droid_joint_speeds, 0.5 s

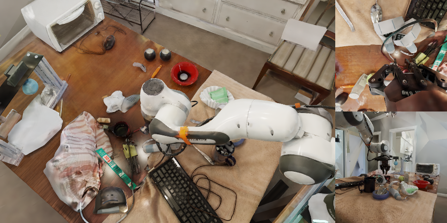R joints 25 56 -1 -62 1 122 12, 721 330 89, 5 4 -100, -20 98 2, 34. Camera 359 546 1046, 35 -30 -89, -65 -76 0

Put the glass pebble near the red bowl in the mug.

[0.01, 0.08, -0.01, 0.08, -0.01, 0.00, 0.02, 0.61]
